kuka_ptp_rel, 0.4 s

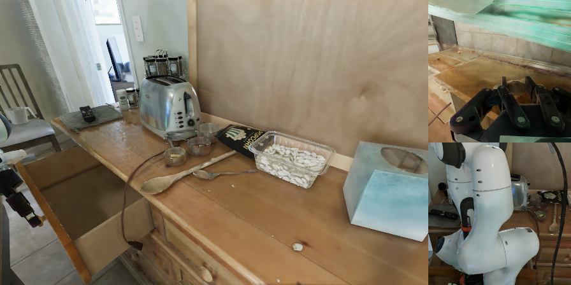R joints 32 19 13 -168 -75 140 113, 163 60 -143, 20 -57 -80, -11 79 -60, 36. Camera 282 -590 339, 57 66 -48, 75 -66 -1

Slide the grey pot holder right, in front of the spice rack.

PTP_REL {A1 0.49, A2 -2.37, A3 1.53, A4 -0.57, A5 4.73, A6 0.15, A7 -3.10}
GRIP(62.4)
